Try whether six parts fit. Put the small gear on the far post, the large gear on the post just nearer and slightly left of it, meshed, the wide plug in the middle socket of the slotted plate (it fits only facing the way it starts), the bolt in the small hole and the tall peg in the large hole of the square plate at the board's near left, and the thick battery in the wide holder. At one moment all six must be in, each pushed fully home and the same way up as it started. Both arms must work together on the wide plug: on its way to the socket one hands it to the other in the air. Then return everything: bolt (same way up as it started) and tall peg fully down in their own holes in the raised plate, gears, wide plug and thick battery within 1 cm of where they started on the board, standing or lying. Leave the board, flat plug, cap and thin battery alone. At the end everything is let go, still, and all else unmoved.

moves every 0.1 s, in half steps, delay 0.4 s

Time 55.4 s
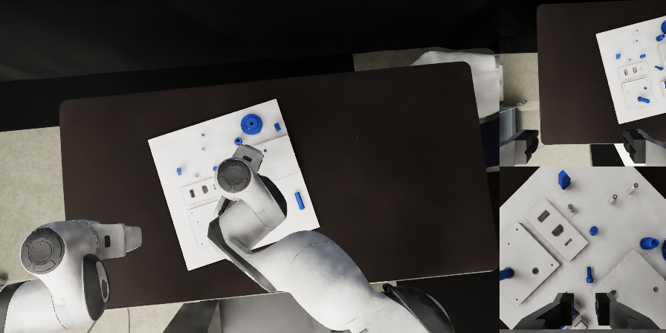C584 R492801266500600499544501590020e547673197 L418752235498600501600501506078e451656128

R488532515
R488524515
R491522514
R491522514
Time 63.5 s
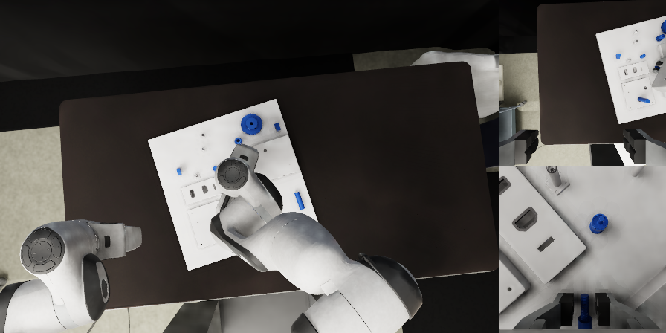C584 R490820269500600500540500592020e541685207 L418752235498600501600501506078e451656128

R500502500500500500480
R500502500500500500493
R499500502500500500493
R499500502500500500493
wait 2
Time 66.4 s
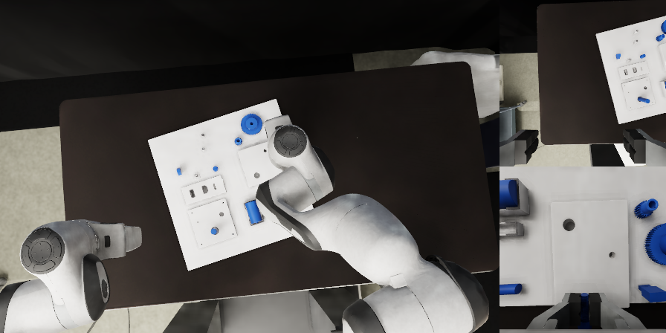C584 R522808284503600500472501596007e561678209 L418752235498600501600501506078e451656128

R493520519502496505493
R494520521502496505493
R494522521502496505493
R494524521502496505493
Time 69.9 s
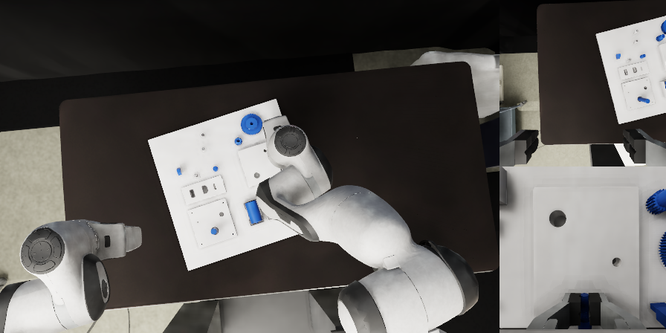C584 R521816286500600500470500595008e560683214 L418752235498600501600501506078e451656128

hold
hold
hold
hold
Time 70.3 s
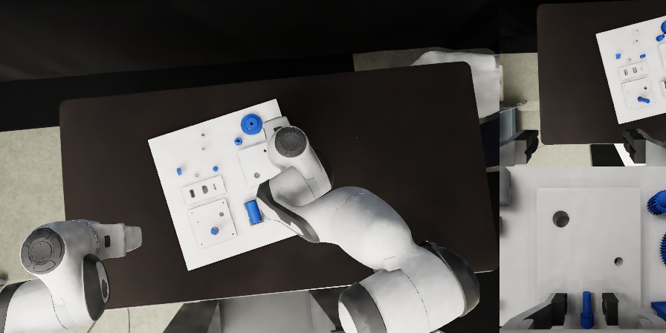C584 R521816285500600500469500595032e561682214 L418752235498600501600501506078e451656128

R499490502
R499478502
R501466503
R504456501
R505464498494498515500
R505472498490498528500
R513484499482496549500
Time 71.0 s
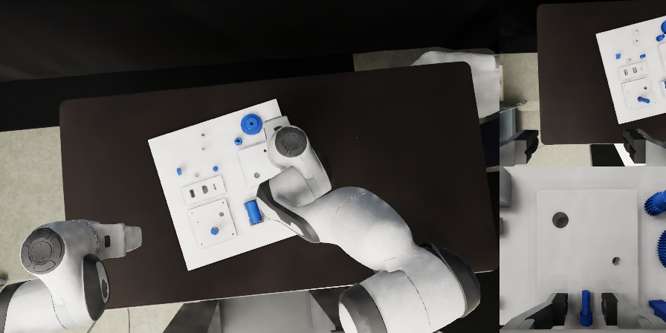C584 R521814286500600501470499595032e561682213 L418752235498600501600501506078e451656128

R520490503479498563500
R523494508477498573500
R519502513475498578500
R511508517475498580500
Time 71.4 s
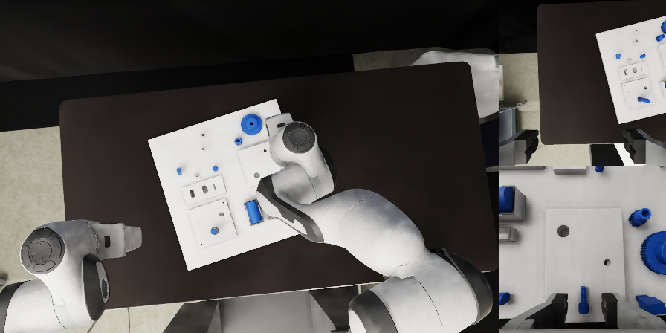C584 R520809286490600498470499596032e566679212 L418752235498600501600501506078e451656128

R501512522474498582500
R490514528479500573500
R484514532483502564500
R482524532488502545500
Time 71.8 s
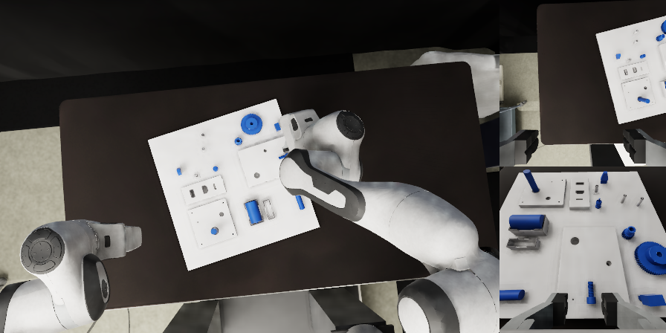C584 R525805285462592488470500595032e582680213 L418752235498600501600501506078e451656128

R483530528493502530500
R483532523496500518500
R485528518498500512500
R487520517499500508500
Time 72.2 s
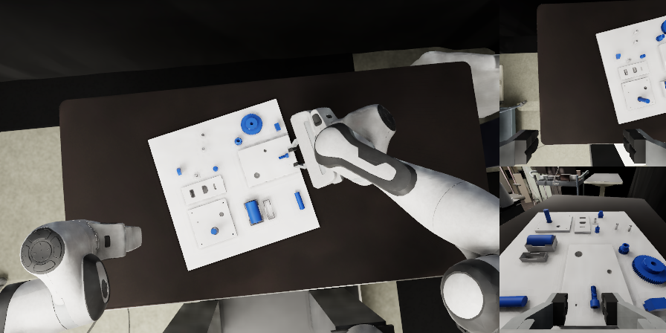C584 R528805285431569477469501595032e602691217 L418752235498600501600501506078e451656128

R490516515500500506500
R492514516
R492514516
R494514517
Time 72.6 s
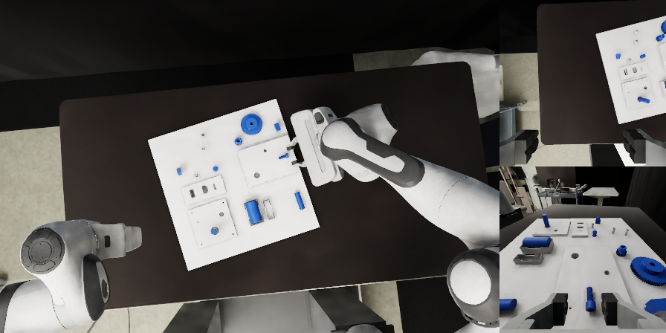C584 R527808286426563477470500595032e606697219 L418752235498600501600501506078e451656128

R494514517
R493514514
R492514510
R493510506
R497506501
hold
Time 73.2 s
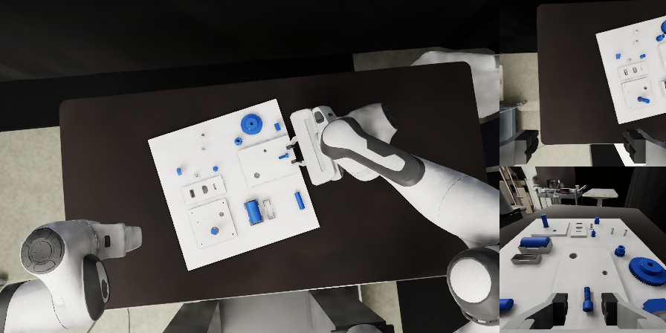C584 R526808287425563477470499595032e607698219 L418752235498600501600501506078e451656128

R505498498
R505498498
R505498498
R506498496
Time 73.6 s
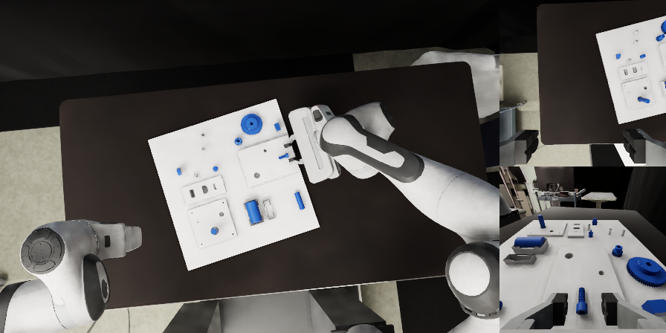C584 R525810288424560477471499596032e607701221 L418752235498600501600501506078e451656128

R506498496
R505498498
R505498498
R503496497
R503496497
R501498496
R501500496
R502502494
R502502494
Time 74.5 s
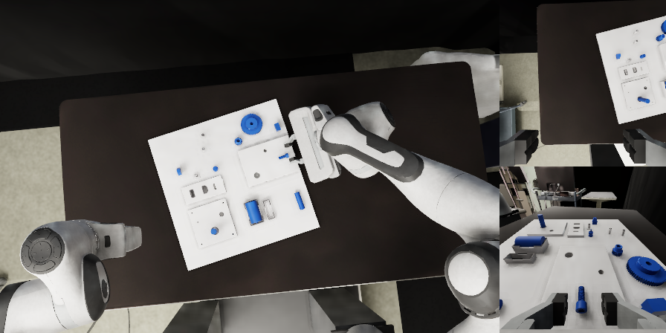C584 R525810288424561477470499596032e607701221 L418752235498600501600501506078e451656128

R502502494
R500502496
hold
hold
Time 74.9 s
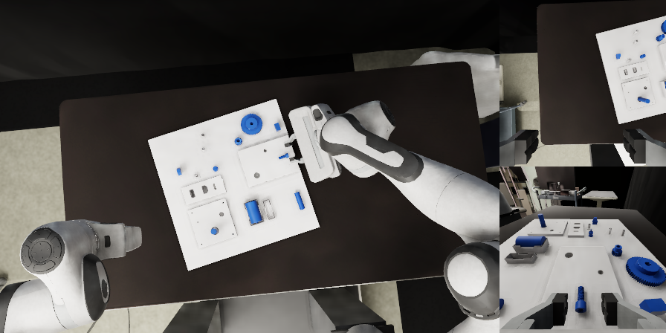C584 R525809288425561477470499595032e606700221 L418752235498600501600501506078e451656128

hold
hold
hold
R498500499
R494502498
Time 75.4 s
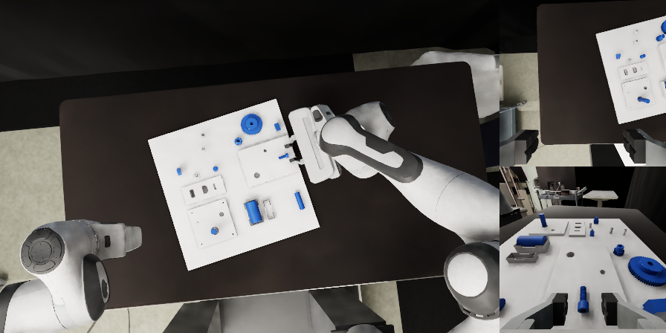C584 R525810287425561476469499595032e606700221 L418752235498600501600501506078e451656128

R492504499
R488506498
R487506500
R485508501
R486510503
R488512504
R490514505
R492516505
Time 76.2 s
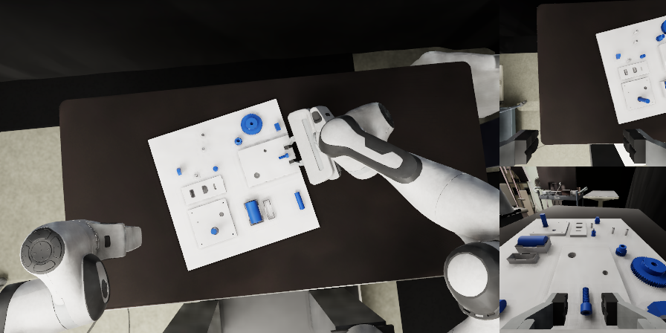C584 R525810287425561476469500595032e606700221 L418752235498600501600501506078e451656128

R492518505
R493520506
R493522506
R492526504
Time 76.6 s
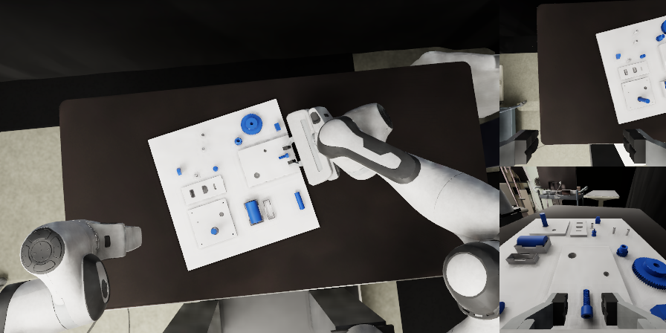C584 R524810286425562476469500595032e606700221 L418752235498600501600501506078e451656128

R492524505
R490524505
R489522507
R488522508
R488522508
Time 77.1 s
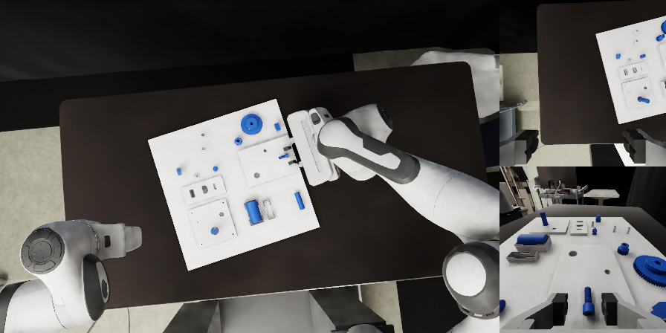C584 R525811286426562476469500595032e606700221 L418752235498600501600501506078e451656128

R488522508
R488522508
R490524509
R490520509
R492516510
R496508511
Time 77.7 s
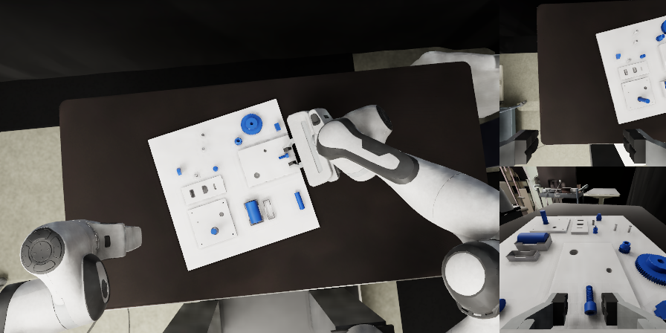C584 R525812286426562476469500595032e606700221 L418752235498600501600501506078e451656128

R497504514
R498502512
R497502509
R497502503
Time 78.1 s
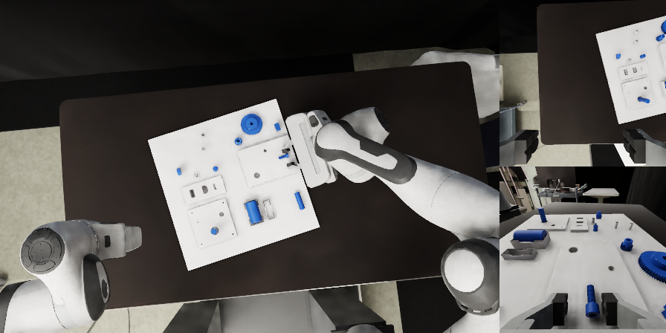C584 R524814285425562476470501595032e606702222 L418752235498600501600501506078e451656128

hold
hold
hold
hold
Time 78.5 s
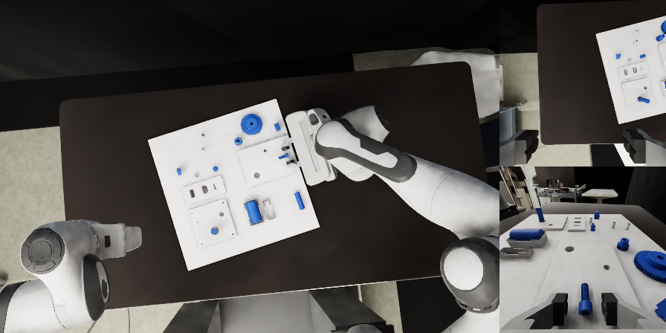C584 R524815287425562477470499595032e606703223 L418752235498600501600501506078e451656128

hold
R503498499498500499468
R503498499498500499468
R503498499498500499484
R503498499498500499489
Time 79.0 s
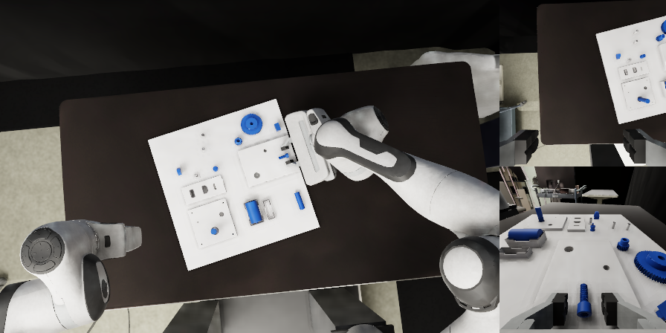C584 R523815287425561477470499595032e606704223 L418752235498600501600501506078e451656128

R503498499498500499489
R503498499498500499489
hold
hold
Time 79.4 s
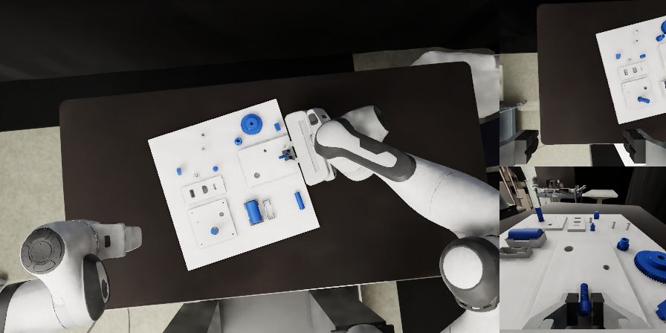C584 R523815287425561477470499595011e606704223 L418752235498600501600501506078e451656128

hold
hold
R500486500
R500474500
R500448500
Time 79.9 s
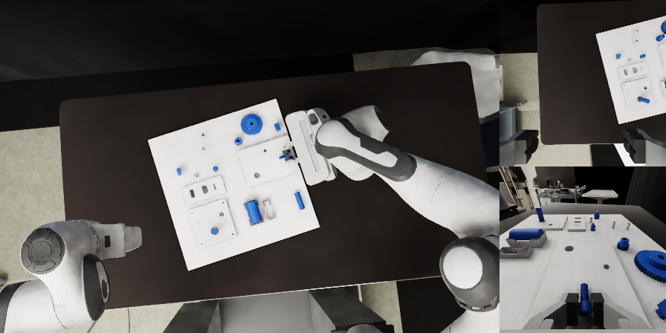C584 R524815287425561476470500595011e606704223 L418752235498600501600501506078e451656128

R500426500
R492406488500504496490
R487396478499508491490
R480418461498522471490
R477444447496536454490
R470468436496548441490
